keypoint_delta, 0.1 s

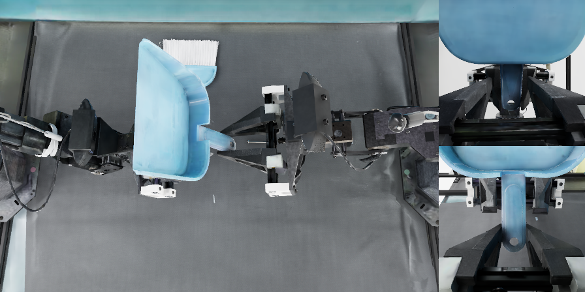R 2 550 165, -97 25 0, 0 0 100, 23. L -27 525 167, 86 -51 0, -1 -1 -100, 40. Camera 815, -1 96 28, 100 1 0

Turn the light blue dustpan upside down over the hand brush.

R500500500500500523500500477 L503497499498498505498498496
